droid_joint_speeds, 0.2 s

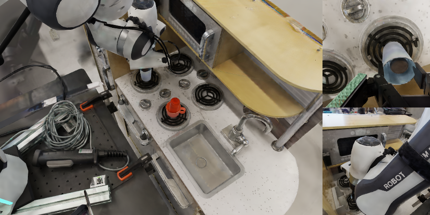R joints 4 52 15 -112 -23 166 -33, 548 245 88, 4 12 -99, -93 36 1, 48. Camera 266 -373 883, 26 46 -85, 87 -50 0

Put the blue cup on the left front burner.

[0.02, 0.04, -0.03, 0.00, -0.01, 0.04, 0.00, 0.91]
